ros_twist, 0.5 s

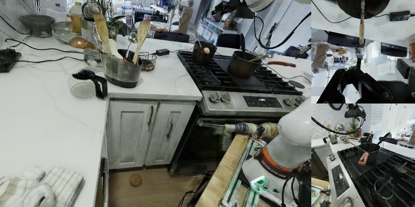R 621 -456 350, 74 -27 -61, 33 94 -1, 71. Camera 214 620 451, 43 -65 -63, -74 -65 16

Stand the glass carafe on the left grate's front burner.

twist: {linear: {x: -0.022, y: 0.138, z: -0.008}, angular: {x: 0.03, y: 0.12, z: 0.16}}
gripper: {position: 0.070}
